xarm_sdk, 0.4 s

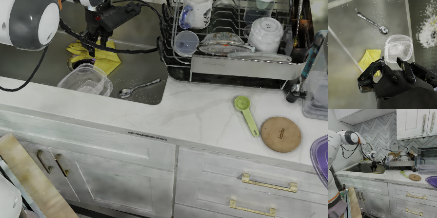R 502 319 -89, -22 -5 -97, -96 -19 23, 50. Camera 119 -428 820, 36 40 -84, 74 -67 0
arm.set_servo_cartesian([501.7, 318.7, -89.2, 166.9, -0.6, -78.7])
arm.set_gripper_position(483)

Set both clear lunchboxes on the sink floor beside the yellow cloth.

arm.set_servo_cartesian([497.9, 314.5, -78.3, 166.3, -0.9, -78.7])
arm.set_gripper_position(476)
